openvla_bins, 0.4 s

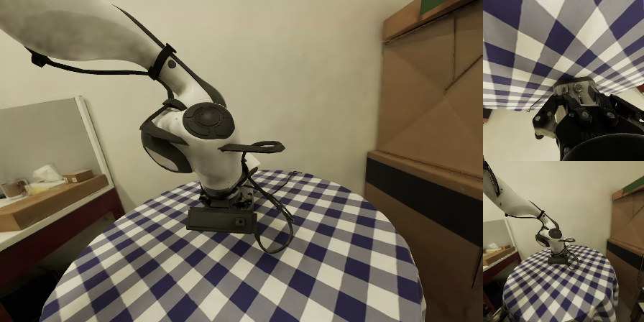R -39 143 512, 1 59 80, -100 -4 5, 52. Camera 336, -14 -95 -27

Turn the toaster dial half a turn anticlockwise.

130 131 132 131 120 181 150
